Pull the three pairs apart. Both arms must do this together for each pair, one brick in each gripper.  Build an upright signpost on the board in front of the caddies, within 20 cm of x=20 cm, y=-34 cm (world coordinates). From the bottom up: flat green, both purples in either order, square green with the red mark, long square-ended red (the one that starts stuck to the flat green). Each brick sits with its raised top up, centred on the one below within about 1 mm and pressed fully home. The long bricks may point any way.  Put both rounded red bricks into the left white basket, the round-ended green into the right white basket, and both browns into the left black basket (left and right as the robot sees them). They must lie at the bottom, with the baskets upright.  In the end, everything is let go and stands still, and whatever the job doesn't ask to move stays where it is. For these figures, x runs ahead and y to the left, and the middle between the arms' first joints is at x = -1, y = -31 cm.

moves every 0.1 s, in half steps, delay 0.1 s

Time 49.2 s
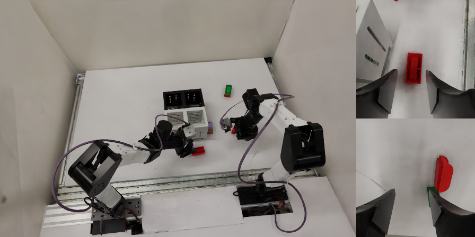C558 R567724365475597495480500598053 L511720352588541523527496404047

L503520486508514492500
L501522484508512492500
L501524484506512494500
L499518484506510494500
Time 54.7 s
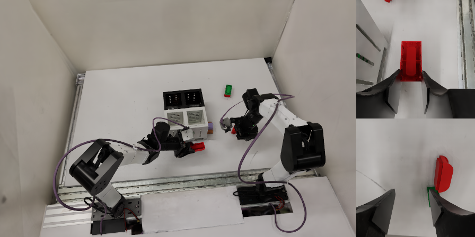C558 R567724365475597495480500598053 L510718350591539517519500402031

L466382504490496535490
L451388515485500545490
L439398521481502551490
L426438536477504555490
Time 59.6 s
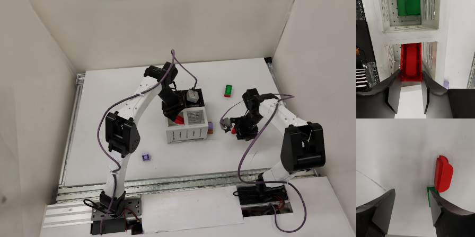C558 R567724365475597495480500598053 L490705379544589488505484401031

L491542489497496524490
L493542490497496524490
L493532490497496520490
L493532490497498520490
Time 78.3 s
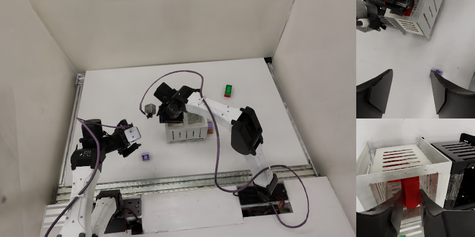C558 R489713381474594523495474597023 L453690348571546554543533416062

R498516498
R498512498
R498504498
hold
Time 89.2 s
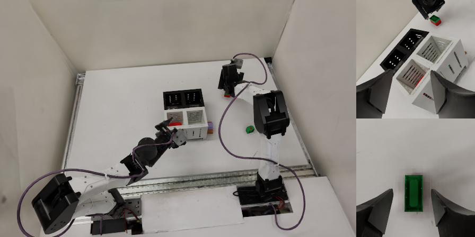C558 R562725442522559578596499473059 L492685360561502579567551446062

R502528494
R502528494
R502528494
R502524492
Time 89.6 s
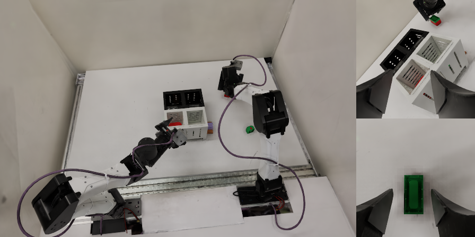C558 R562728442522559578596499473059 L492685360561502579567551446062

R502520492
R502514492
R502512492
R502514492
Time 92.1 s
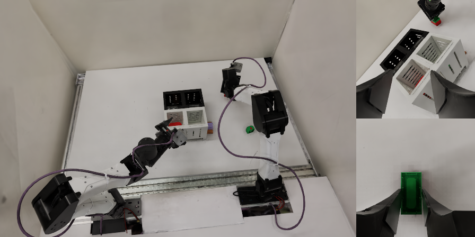C558 R562730441522560577596499473031 L492685360561502579567551446062

R438372426468498532490
R443380437478498529490
R434376426476498531490
R431390414468498534490
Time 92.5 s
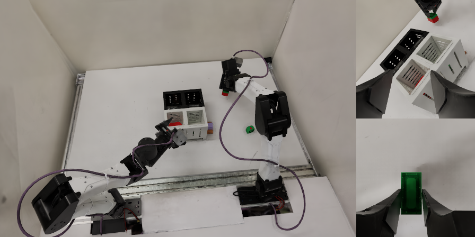C558 R556719436515571569596506473031 L492685360561502579567551446062

R423392400458498538490
R418382389456498542490
R439410404464498532490
R440418396460498530490
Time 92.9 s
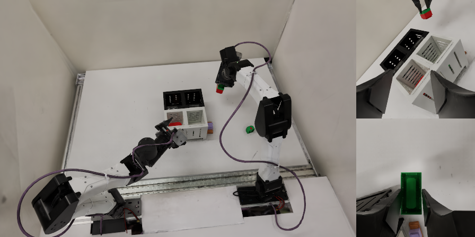C558 R546704428502581559595518473031 L492685360561502579567551446062

R440428388456498532490
R428412384452498535490
R420428385452496537490
R423458380446496535490
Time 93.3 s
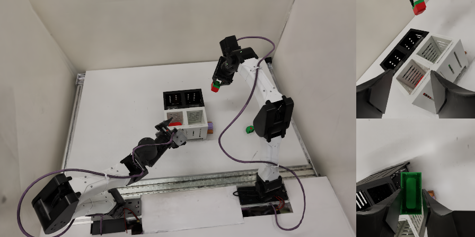C558 R537690418488587548591529472031 L492685360561502579567551446062

R442490391448496527490
R442498391448498527490
R440492396452498531490
R445486413460498528490
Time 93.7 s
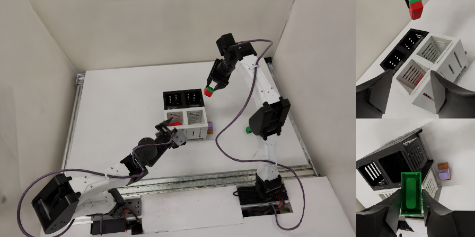C558 R529688407475592530588535467031 L492685360561502579567551446062

R439488410460496530490
R435494404458496532490
R445496415462498526490
R439486408462498530490
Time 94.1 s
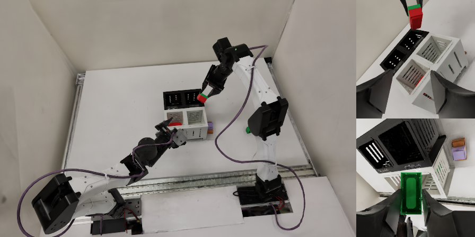C558 R521690398464592513584538461031 L492685360561502579567551446062

R435462410468498536490
R444458419474498533490
R440454419474498535490
R442448425478498535490
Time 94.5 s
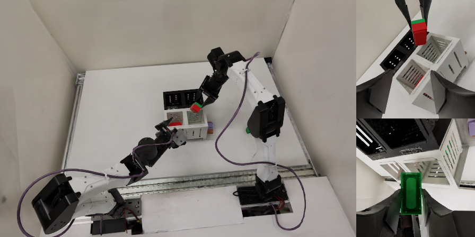C558 R514694388455589497580539454031 L492685360561502579567551446062

R444450423478500535490
R457450438482500529490
R461448446486500527490
R465448452489500525490
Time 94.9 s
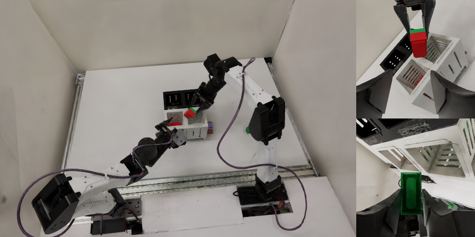C558 R507694381446583488576542450031 L492685360561502579567551446062

R469452450487498523490
R471454450487498521490
R474452455489498519490
R478454455489498517490
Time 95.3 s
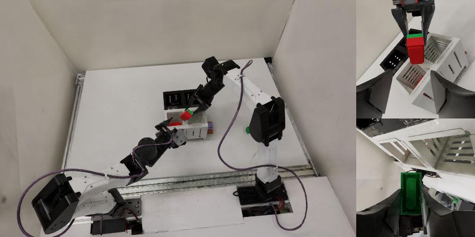C558 R504694378440579484573544448031 L492685360561502579567551446062

R480452455491498518490
R480450455491498518490
R482450457491498518490
R486450463493498516490
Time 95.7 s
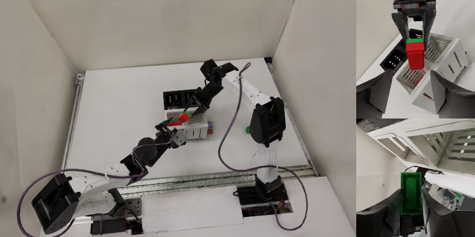C558 R502694376438576481571545446031 L492685360561502579567551446062

R490452467495498512490
R494452470497498510490
R496454470497498510490
R496454470497498510490
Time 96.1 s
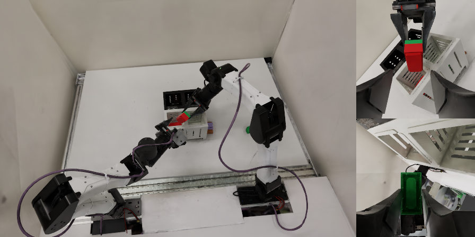C558 R501694375436575481570546445031 L492685360561502579567551446062

R498454470497498510490
R498458472498498508490
R499470478496498506490
R501490486
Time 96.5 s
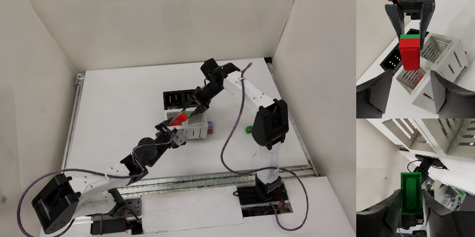C558 R500688373433572481568549446031 L492685360561502579567551446062

R502506496494500498490
R502512502
R500512504
R500512506
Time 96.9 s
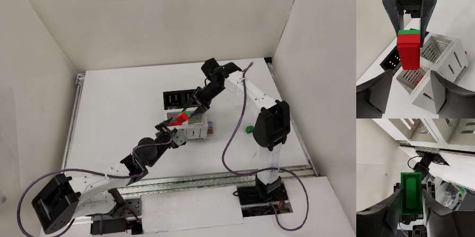C558 R500687371433571480568549446031 L492685360561502579567551446062

R500512506
R500512506
R500510506
R500510506
R500510506
R500508504
R500504504
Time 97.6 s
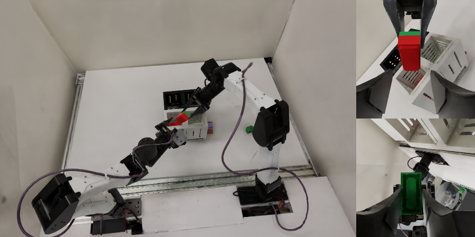C558 R500688371433571479568548445031 L492685360561502579567551446062

hold
hold
hold
L504498506500502496500
L509496511500504494500
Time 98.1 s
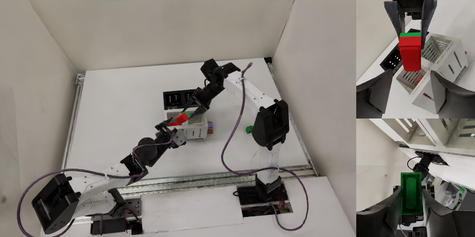C558 R500688371433572479569548445031 L492685360561502579567551446062

L513494515500504492500
L519488517503506490500
L517480519505504490500
L515474521505502490500
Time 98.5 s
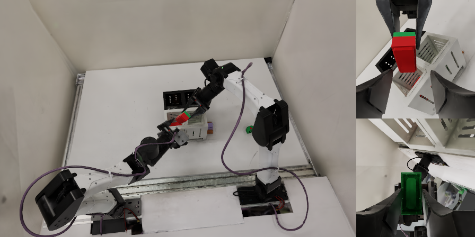C558 R500688371434572479569547445031 L495688361563504578566550444062

L513474519505502490500
L511476519504502492500
L511480519504500494500
L509482517502500494500
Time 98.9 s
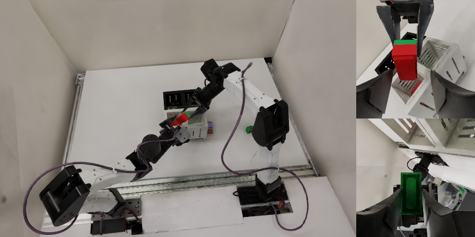C558 R500688371434572479569548445031 L497687363563502578567549444062

L507482512502500494500
L501482510502500494500
L500482508502500494500
L500484508
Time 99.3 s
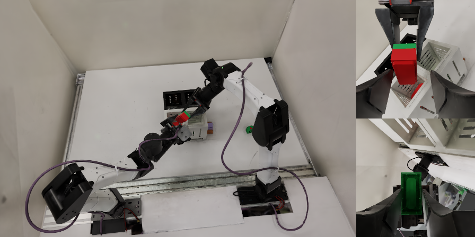C558 R500688372434572479569548445031 L498686364563502578567549444062

L500484508
L500486508
L500488506
L500492502
hold
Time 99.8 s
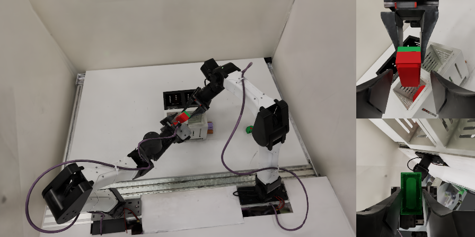C558 R500688372433572479569548445031 L497685365563500578568548445062

hold
hold
hold
L500498500502500500460
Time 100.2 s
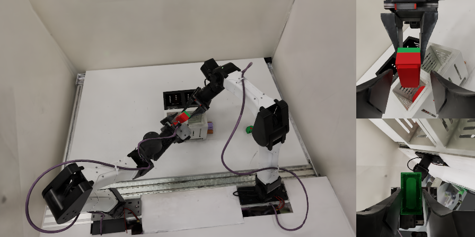C558 R500688372433572479569548445031 L498685365563500577568548445062

L500500500502500500460
L500500500502500500468
L502502498500502500489
L502502498500502502490
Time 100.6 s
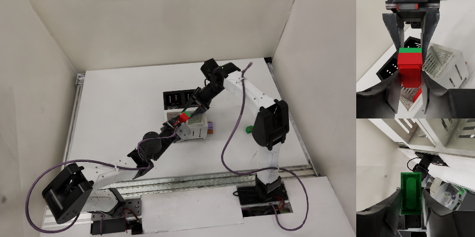C558 R500688372434572479569548445031 L497684365563499578568548445031

L502502498500502502490
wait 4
R504500502496506504490 L498502496502494498490
R506500506494514506490 L494502492506486494490
R510502509490520507490 L491502489508478492490
R514500507490524507490 L487502487511472491490
R515494511494520506490 L483496483511478491490
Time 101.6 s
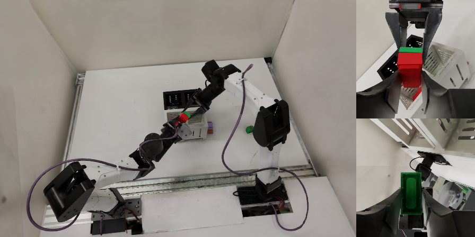C558 R500689372432570479566547441031 L497685365559499581571548449031

R515490517498516504490 L479492483510484493490
R517492523500512502490 L475496481508490496490
R519498525502508500490 L477502483504494498490
R517500517 L477502485502494500490
